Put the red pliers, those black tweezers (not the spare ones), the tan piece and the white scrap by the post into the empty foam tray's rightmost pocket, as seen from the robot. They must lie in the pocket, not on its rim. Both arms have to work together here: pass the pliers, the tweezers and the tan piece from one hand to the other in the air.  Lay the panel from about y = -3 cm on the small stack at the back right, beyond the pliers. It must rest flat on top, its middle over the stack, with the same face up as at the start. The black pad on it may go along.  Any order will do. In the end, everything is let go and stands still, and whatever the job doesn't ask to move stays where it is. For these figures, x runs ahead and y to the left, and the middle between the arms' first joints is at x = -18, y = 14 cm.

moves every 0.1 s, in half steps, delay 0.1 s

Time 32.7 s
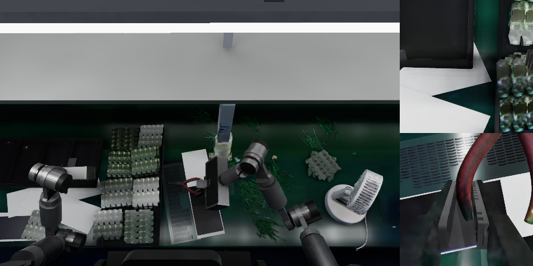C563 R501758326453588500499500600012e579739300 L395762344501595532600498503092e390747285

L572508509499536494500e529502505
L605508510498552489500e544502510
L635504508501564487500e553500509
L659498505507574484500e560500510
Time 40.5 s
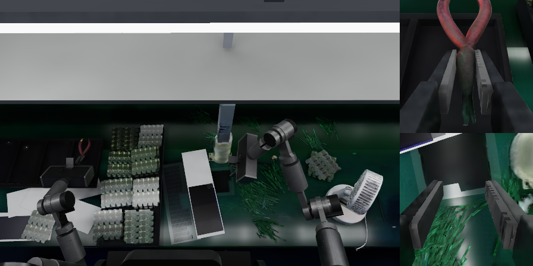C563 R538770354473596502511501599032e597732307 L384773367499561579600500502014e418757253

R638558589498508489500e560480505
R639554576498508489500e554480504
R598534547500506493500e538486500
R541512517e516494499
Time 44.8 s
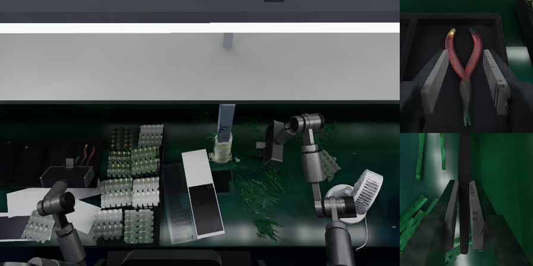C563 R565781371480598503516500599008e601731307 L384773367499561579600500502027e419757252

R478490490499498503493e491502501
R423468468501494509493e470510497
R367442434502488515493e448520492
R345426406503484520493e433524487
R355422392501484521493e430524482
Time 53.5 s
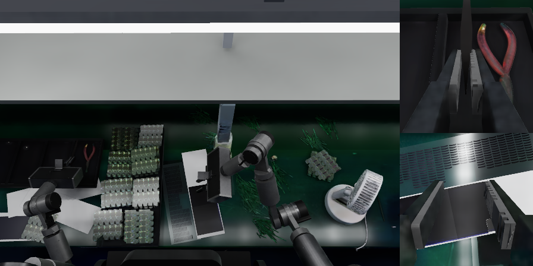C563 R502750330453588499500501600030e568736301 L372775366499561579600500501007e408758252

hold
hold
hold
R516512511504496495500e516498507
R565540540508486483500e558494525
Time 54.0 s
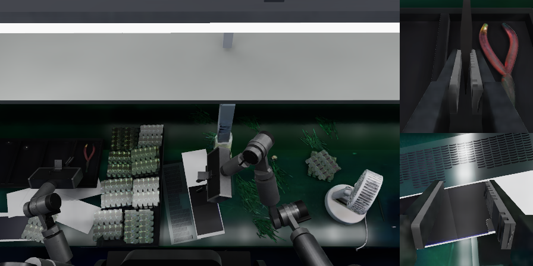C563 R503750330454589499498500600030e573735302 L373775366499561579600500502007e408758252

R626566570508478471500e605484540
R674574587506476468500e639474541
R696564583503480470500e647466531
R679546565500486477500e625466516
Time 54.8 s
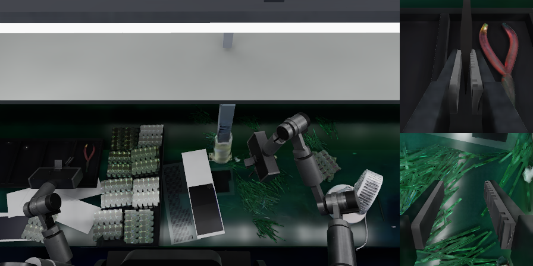C563 R551768350480598495477500597030e606727310 L373775366499561579600500501007e408758252

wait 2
R509506511e504496502
R536522539500498496500e519484507
R572538570499498494500e532470513
R605546590499500494500e542464514
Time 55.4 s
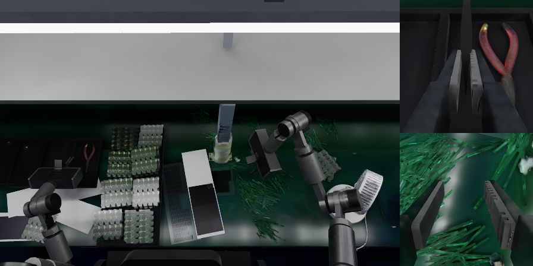C563 R558772358482598494474501597030e609724311 L373775366499561579600500501007e408758252

R627546590500504493500e544462510
R624538574503506493500e539468506
R585522546504504495500e527480502
R535508518e510492501
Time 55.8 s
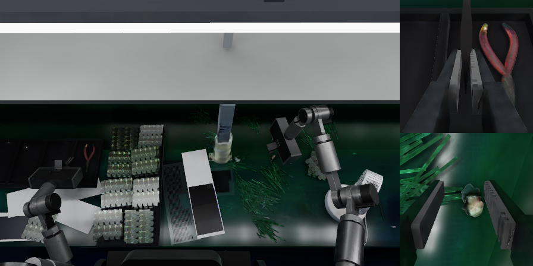C563 R582781373487599496477501597030e615718313 L373775366499561579600500501007e408758252

R507500503
hold
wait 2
R501510502 L499512498
R503520505500502500500 L499524498
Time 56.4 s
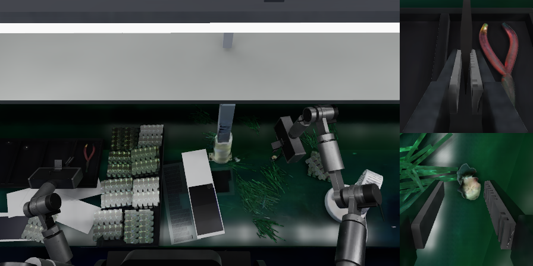C563 R583781374487599497477500597030e617718312 L372775366499560580600500502007e408758251

R505522504 L500528500
R504522502 L500528500
R504522502e481518496 L500526500
R504524502e480520494 L500526500
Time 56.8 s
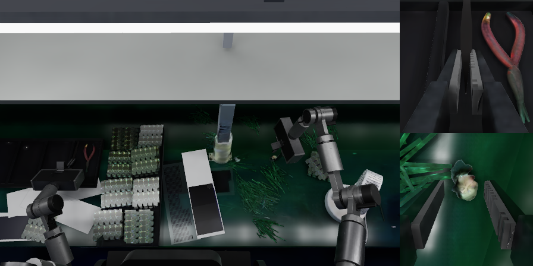C563 R584785375487599498478499597030e616719312 L372781366499560580600500501007e409759249

R500528500 L500524500
R499520498 L500518500
R500514500 L502512499
R500512500 L502510499
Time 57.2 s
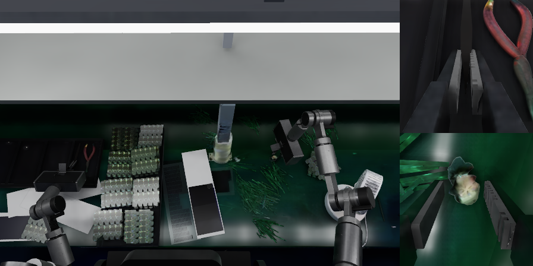C563 R584789375487599497478500598030e613722311 L372785366499560580600500502007e409759247

R500508500500502500470 L500506500500500500514
R500502500500502500470e490506499 L500502500500500500512
R500500500500500500480e490506499 L500500500500500500507
R499500498500500500484
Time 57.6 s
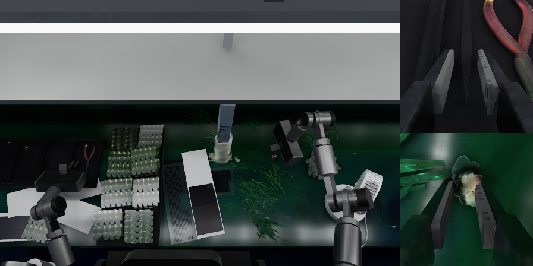C563 R584790375487599498479499598017e612723311 L372786366499560580600500502019e410759247

R499500498500500500484
R500502500498500501484
R500490500 L499488498
R500476500 L501476497
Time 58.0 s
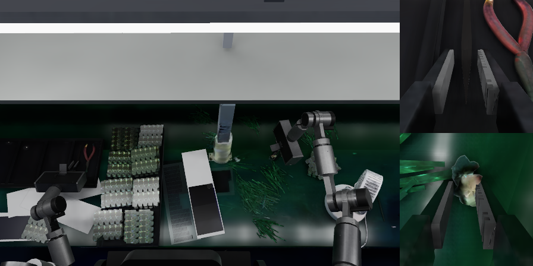C563 R584790375487599496479501598017e612723311 L373786366499561579600500501019e410759247

R500474500 L501474497
R500476496 L499476498500500500533
R500476488 L499476498500500500533
R500476486e496510493 L500474500500500500523
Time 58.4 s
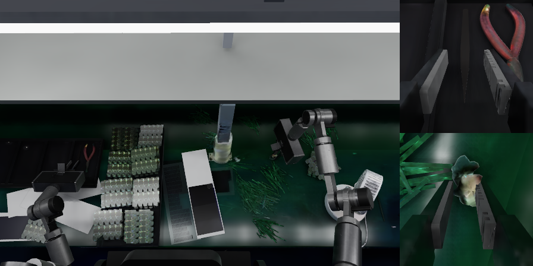C563 R584785374487599497478500598017e613722311 L373780365499561579600500501041e409759248

R500476486e493512493 L500474500500500500510
R500478486 L500474500
R501482490 L500480500
R501492494 L500492500
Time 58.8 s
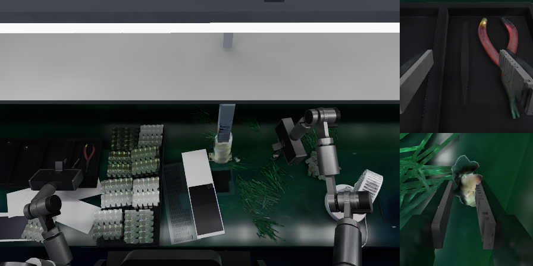C563 R584780371487599497478500598016e613723310 L373776365499561579600500501051e409759250

hold
hold
hold
R496500500e497502499
R489502497500504500490e493504500
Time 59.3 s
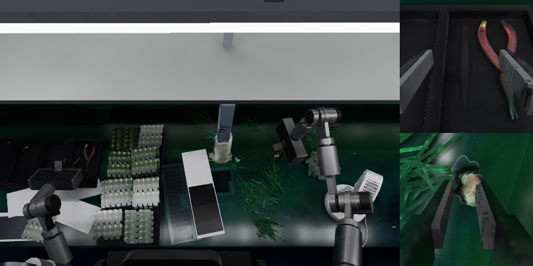C563 R584780371487599497478500598016e612723310 L373775365499561579600500501051e408759251

R478502495500508500490e490508499
R467502492498510501490e483510499
R456500490498512501490e476512499
R445500487498516504490e472516496
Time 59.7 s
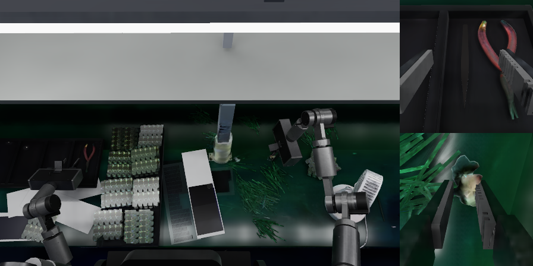C563 R576780369485599497488501599016e608726309 L373775365499561579600500501051e408759251

R436502484498520504490e466520495
R430500478496522505490e462522493
R425498474496526505490e459522490
R421496472494528506490e456524490
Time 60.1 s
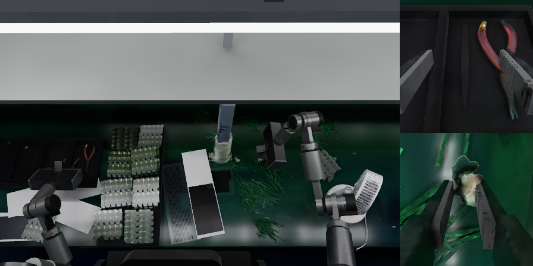C563 R560780365481598498507504600016e600730308 L373775365499561579600500501051e408759251

R417494469494530509490e454524486
R413492467494534509490e452526483
R414490464492536510490e448526481
R415486461490536511490e446524477
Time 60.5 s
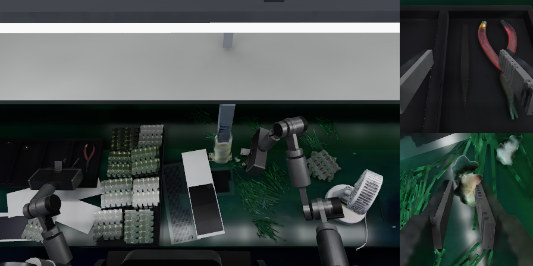C563 R545778359475597498529509595016e592734305 L373775365499561579600500501051e408759251

R417484458490538511490e446524474
R419480456489540512490e445522473
R423478456487542513490e444520471
R426476457485544514490e446518470
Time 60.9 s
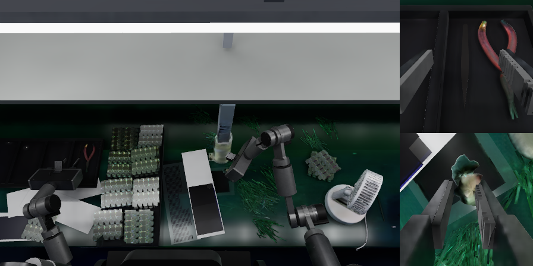C563 R528774350467594500556520580016e580739300 L373775365499561579600500501051e408759251

R431476458483542515490e448516469
R437474459481542514490e448512469
R442472461481542514490e449510468
R448472462480540513490e452508469
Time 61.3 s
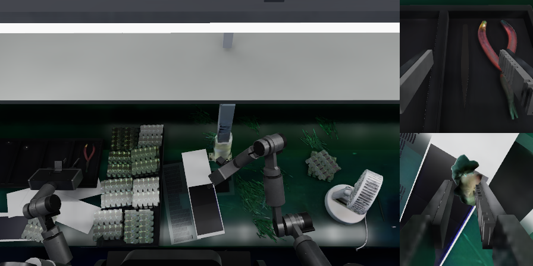C563 R514768342456590500575537555016e570742293 L373775365499561579600500501051e408759251

R453474463480538513490e455506469
R460474466480536513490e459506469
R465476470479534511490e463504471
R470478474480532510490e467502473
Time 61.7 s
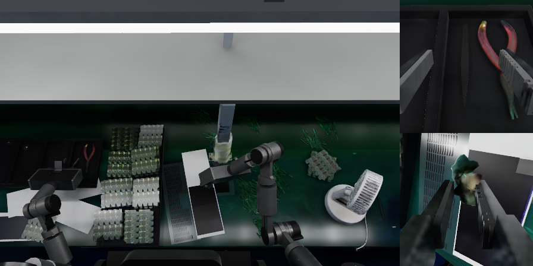C563 R506762335449586500583550525016e561743287 L373775365499561579600500501051e408759251

R476482477485526510490e472502475
R481486481486522508490e477500479
R485488483487518506490e482500486
R488490489490512504490e486498490
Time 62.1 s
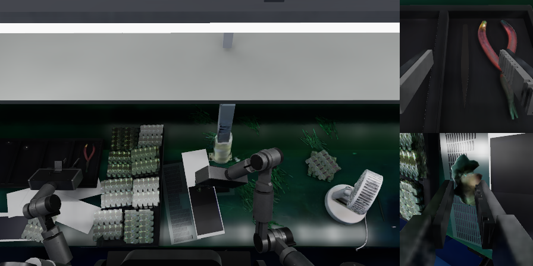C563 R502759331444583500582556505016e556743283 L373775365499561579600500501051e408759251

R494494494495508503490e491498494
Re496500498
hold
hold
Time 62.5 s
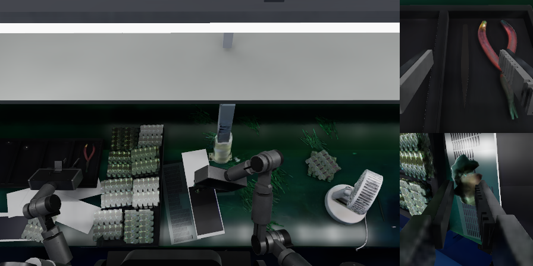C563 R501758330443582500582557501016e555743282 L373775365499561579600500501051e408759251

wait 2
L521498508499506498500e500500507
L578492527501520494500e502498518
L653482546503542489500e502498529
L722468546503562486500e500496542
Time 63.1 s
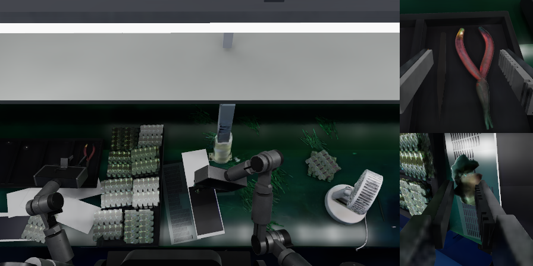C563 R501758330442582500582558501016e555743282 L389773370514560579599496485051e409758255

L768452526504576488500e501494551
L792442488505586490500e503490557
L793436445507594493500e507488560
L773438401509596499500e508484561
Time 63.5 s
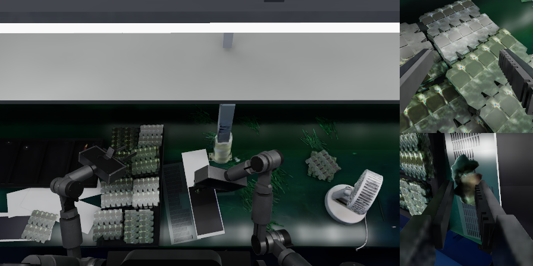C563 R501758330442582500582558501016e555743282 L450762368562555556570491430051e409756266

L732446369509592504500e507482557
L681460356510584505500e507482552
L629474363509572506500e508484542
L584486389506554506500e507486534
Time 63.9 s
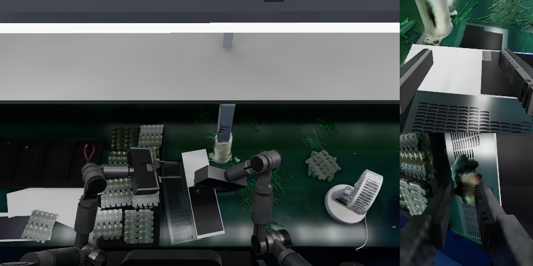C563 R501758330442582500582558501016e555743282 L490754339582555512516498401051e410753276

L543494433505532504500e504490521
L515498474501512502500e501496509
L502500496
hold
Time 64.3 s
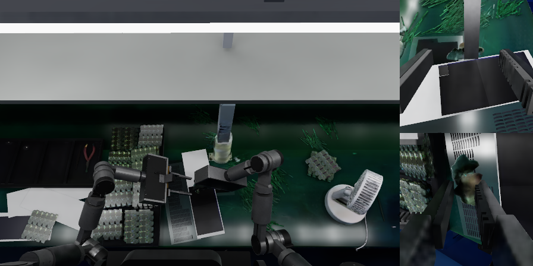C563 R501758330442582500582558501016e555743282 L496753331582557501502500400051e411752279

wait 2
L510506501
L517514501
L522518501
L522518501
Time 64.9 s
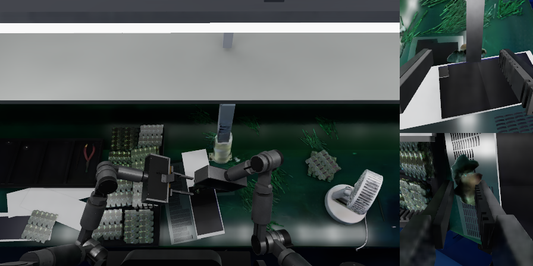C563 R501758330442582500582558501016e555743282 L499755331582557501502500400051e412752279

L521516499
L519516500
L514512500
L509506499500500500492
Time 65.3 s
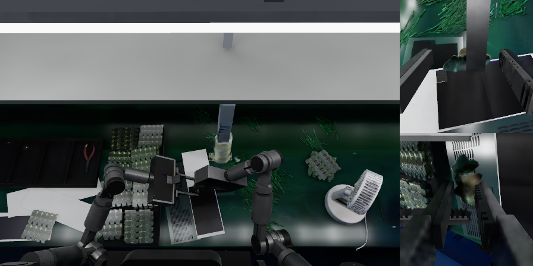C563 R501758330442582500582558501016e555743282 L503758331582557501502500400051e414752277

L507506500500500500492
L504504500500500500460
L502500499500500500460
L500500500500500500465
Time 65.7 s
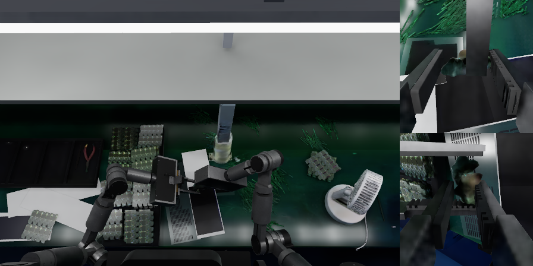C563 R501758330442582500582558500016e555743282 L504759331582557501502500400032e414752277

L500500500500500500469
L500500500500500500469
L500500500500500500469
R500500500500498500516
R500500500500500500516
R500500500500500500511 L500500500500500500470
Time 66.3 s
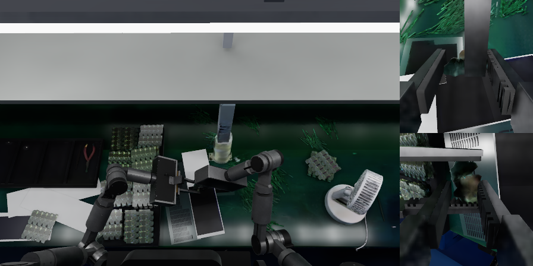C563 R501758330443582500582557500030e555743282 L504759331582557501501500400031e414752277

L500500500500500500470
L500500500500500500470
hold
R502488499 L493494500
R503476501 L487486501
R503472501 L484484501
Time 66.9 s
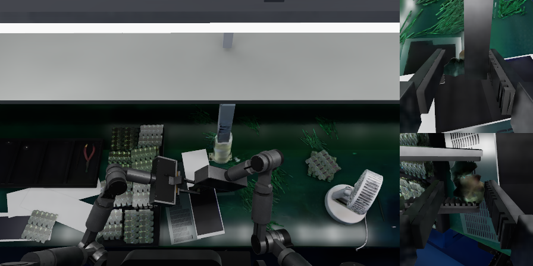C563 R501756330443582500582557500030e554742283 L502758331582557501502500400031e414752277

R503472501 L484486501
R503472501 L483486499
R503470501 L483484499
R503482501 L491492501
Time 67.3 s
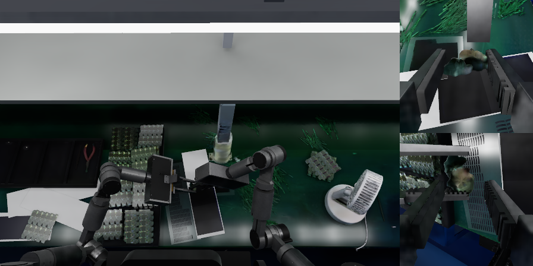C563 R502750330443582500582557500030e553740286 L499755331582557501502500400031e413752278

R500494500
hold
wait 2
L493500511500494500490e500502496
L469500545497478495490e498508482
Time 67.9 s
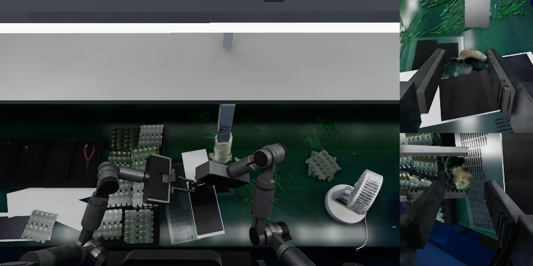C563 R502749330443582500582557501030e553739287 L498755332582557502503500400031e412752277

L435504585495456492490e497514464
L389516614491436489490e496520448
L339530627489420490490e496522434
L286548617490410495490e499522423
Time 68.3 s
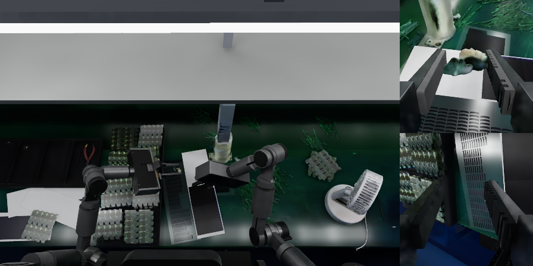C563 R502749330443582500582557501030e553739287 L475757355578552536546492412031e412755268

L241562588490404499490e499518416
L212568548490404504490e501514415
L202564502490410511490e501508419
L217552462492418514490e501504426
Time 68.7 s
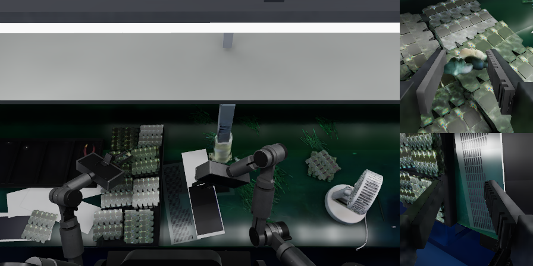C563 R502749330443582500582557501030e553739287 L416770367536557574592490463031e412758252

L259536438494432518490e504500434
L318524434496450517490e503498451
L394510455497472511490e502498473
L462504481498490504490e499500491
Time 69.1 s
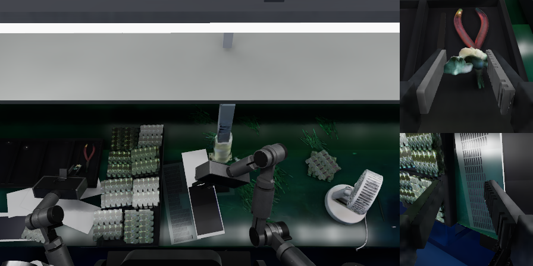C563 R502749330443582500582557501030e553739287 L376775355499561579600501501031e412758242

L493500497
hold
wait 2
R503502505499504498500e500500500
R512508516491518496500e499498503
